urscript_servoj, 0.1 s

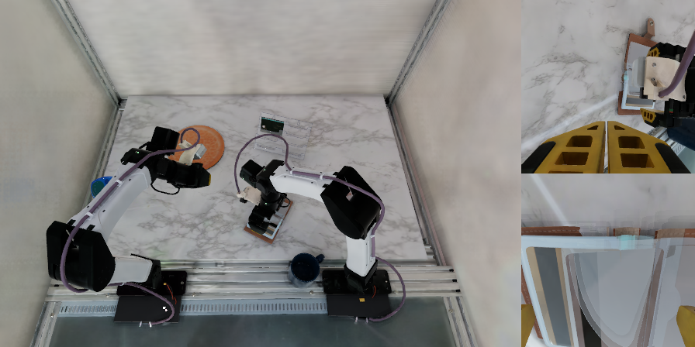R joints 50 110 73 -54 -8 -13, 203 -38 24, -12 6 -99, 87 -47 -13, 93. L joints -14 77 60 -50 32 -10, 261 140 163, 18 -61 -78, -27 -79 55, 0. Camera -173 -10 954, 51 -1 -86, -1 -100 1
servoj([0.8741, 1.9189, 1.2709, -0.9478, -0.1323, -0.2316]) # right
rq_move(1) # right
servoj([-0.2456, 1.3397, 1.0512, -0.8762, 0.5550, -0.1718]) # left
rq_move(255) # left

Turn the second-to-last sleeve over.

servoj([0.8744, 1.9196, 1.2665, -0.9544, -0.1393, -0.2401]) # right
rq_move(0) # right
